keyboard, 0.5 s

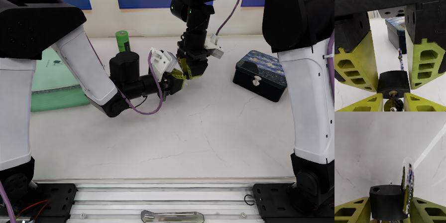R 59 383 506, -10 99 -9, 47 -3 -88, 31. L 34 383 492, 86 14 48, 47 9 -88, 16. Camera 477, -2 74 67, 100 3 0

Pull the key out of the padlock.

R> d3 f2 w1 l1 z17 L> d1 s1 x16
